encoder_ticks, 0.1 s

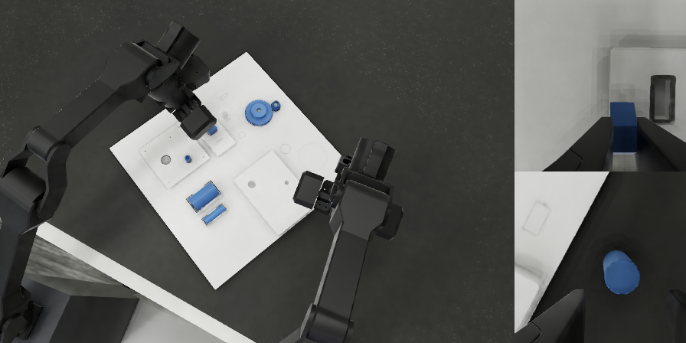R joints -3 110 84 -51 0 0, 412 -268 76, 24 -1 -97, -4 -100 0, 32. L joints -15 140 128 -63 4 15, 511 99 54, 22 -13 -97, -51 -86 0, 7. Camera 185 -180 897, 27 11 -96, 34 -94 -1
2018,3294,3008,1468,2047,2044,32,1876,3641,3500,1327,2096,2218,7

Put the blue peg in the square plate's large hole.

2018,3294,3008,1468,2047,2044,32,1842,3644,3514,1320,2087,2185,0
